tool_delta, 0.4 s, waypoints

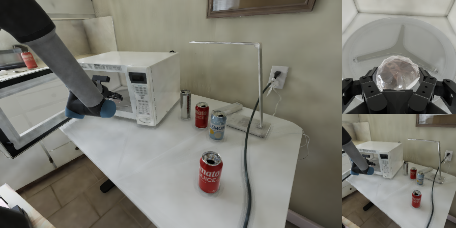R -350 363 851, 26 62 74, 95 0 -33, 67. Camera 455, -2 50 87, 100 5 0

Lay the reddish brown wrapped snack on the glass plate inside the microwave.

R500499511504498498460
